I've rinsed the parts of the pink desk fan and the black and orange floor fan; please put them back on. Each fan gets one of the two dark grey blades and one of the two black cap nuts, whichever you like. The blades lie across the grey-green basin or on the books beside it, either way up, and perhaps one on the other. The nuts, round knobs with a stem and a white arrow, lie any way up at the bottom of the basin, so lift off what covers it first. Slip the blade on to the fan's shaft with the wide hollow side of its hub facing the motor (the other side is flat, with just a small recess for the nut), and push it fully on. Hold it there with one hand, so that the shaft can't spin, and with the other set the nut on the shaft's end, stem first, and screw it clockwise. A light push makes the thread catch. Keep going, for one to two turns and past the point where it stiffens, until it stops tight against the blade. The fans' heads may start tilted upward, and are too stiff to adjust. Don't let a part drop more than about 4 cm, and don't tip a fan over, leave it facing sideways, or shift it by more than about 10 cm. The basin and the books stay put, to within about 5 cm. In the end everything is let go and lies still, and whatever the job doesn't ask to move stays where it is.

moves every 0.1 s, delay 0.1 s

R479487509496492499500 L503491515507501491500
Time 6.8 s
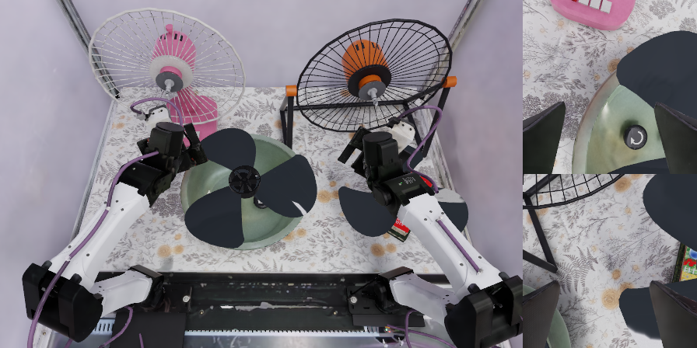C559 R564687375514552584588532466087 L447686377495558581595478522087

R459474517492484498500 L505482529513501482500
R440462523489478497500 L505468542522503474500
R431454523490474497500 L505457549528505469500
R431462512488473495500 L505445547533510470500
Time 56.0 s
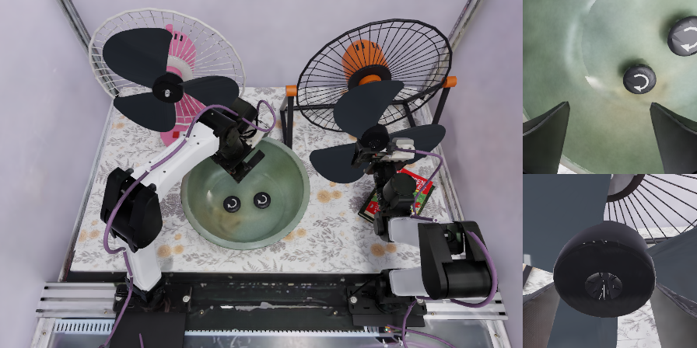C559 R574691389495487599600506506084 L478707373510597523570509430079

R496466497517499497490 L494546464478508511500
R497472497513500498490 L493541472484506508500
R498481498509500499490 L493529479488504506500
R498485498507500499490 L497519486492503504500
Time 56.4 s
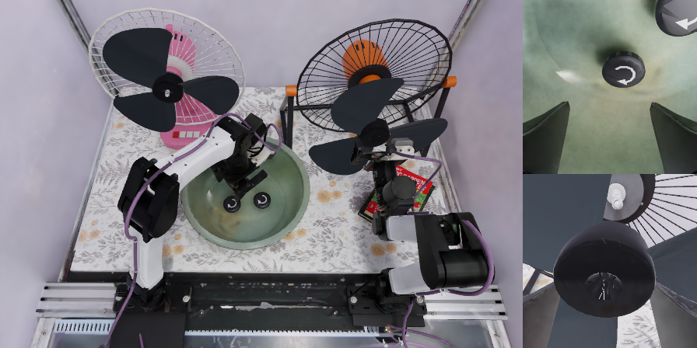C559 R573686389492477597600502509084 L477719365502600505565502424079

R499487498507500500490 L499512489494503503500
R499490499505500500490 L498509488494503503500
R500493499503500500490 L497509487493503504500
R500495499 L496508486493503504500
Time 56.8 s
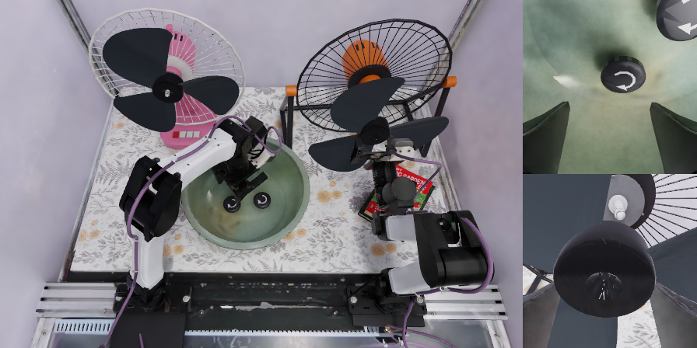C559 R572684389492473596600501509084 L477721365502600504565502424079

R500496499 L496508487493502504500
R500497499 L496506490495501503500
R501498500 L496503493496500502500
R501498500 L497500496
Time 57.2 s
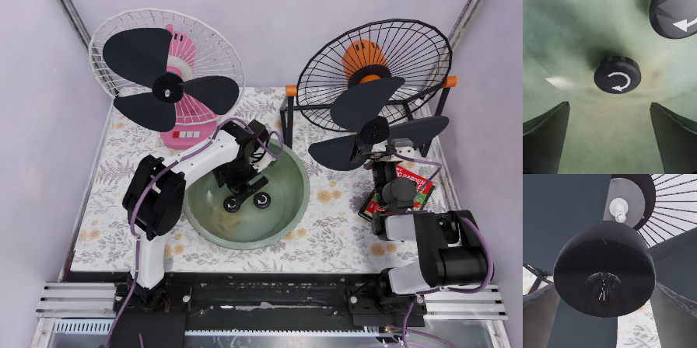C559 R572683389492472596600501509084 L477723363501600500563500423079

L498499498
hold
hold
hold
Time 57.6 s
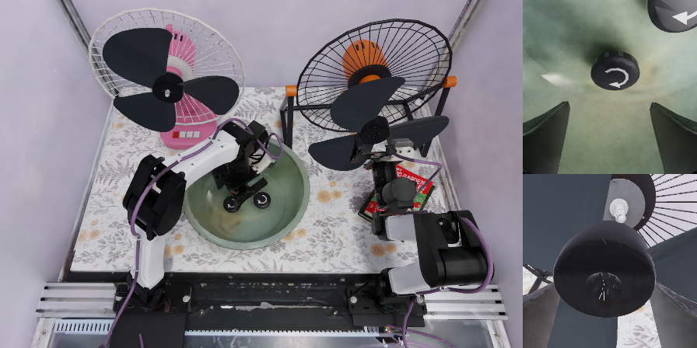C559 R572683389492472596600501509084 L477723362500600498563499423079

hold
hold
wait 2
R505492510
R511483520
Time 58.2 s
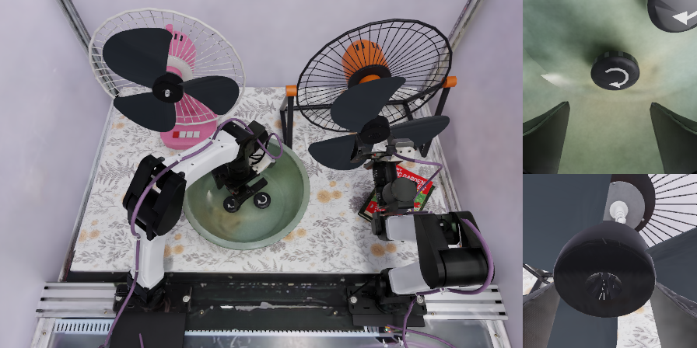C559 R572682389492471595600501509084 L477723362500600498563499423079

R511481527
R508483530
R500496527497498501490
R497508527495497501490
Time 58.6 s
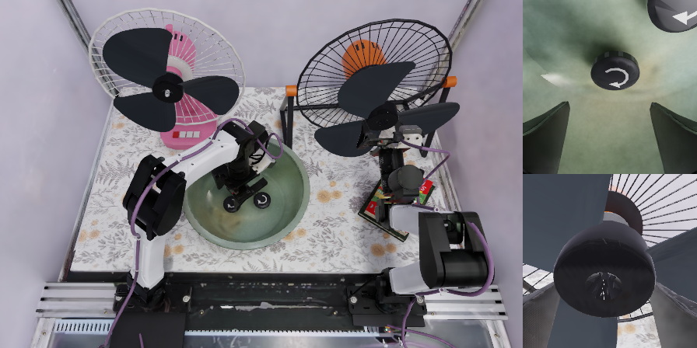C559 R576674395493467594600500507084 L477723362500600498563499423079

R497514523494498501490
R498513518495498501490
R498508512496499502490
R498505509497499502490
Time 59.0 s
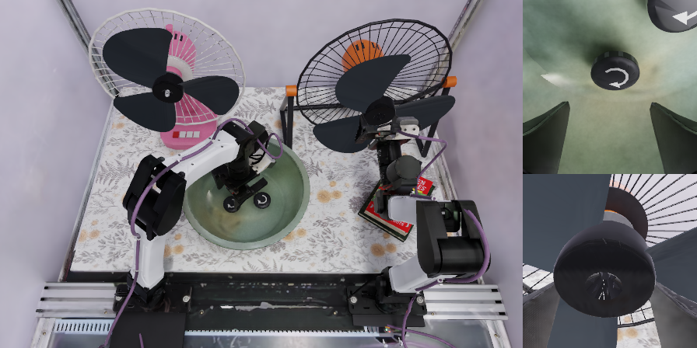C559 R575676400492470595600500508084 L477723362500600498563499423079

R499504507498499502490
R499505507498499501490
R499505507
R498505507498499501490
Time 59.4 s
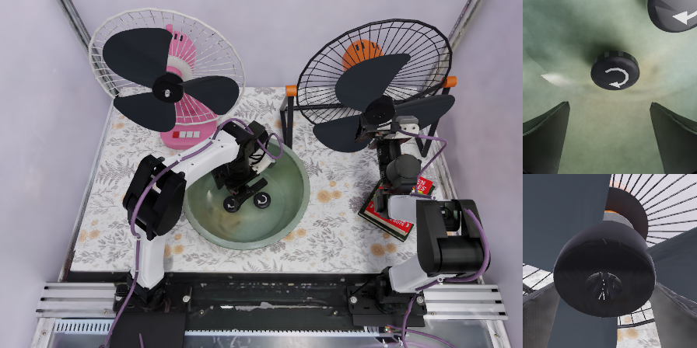C559 R575676401492470595600500508084 L477723362500600498563499423079

R499504505
R499503503
R500502501
hold
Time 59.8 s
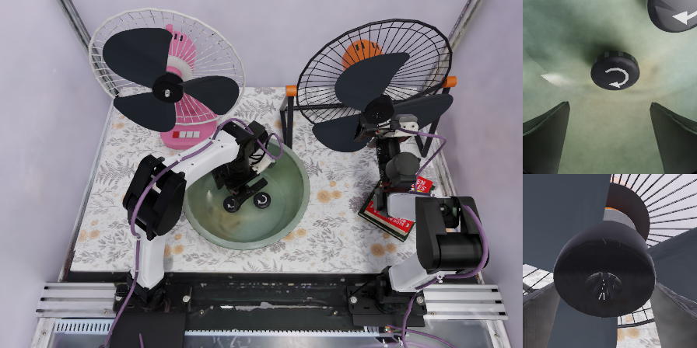C559 R575677402492471596600501508084 L477723362500600498563499423079

R499500502
R499500503
R500499504
R500500504
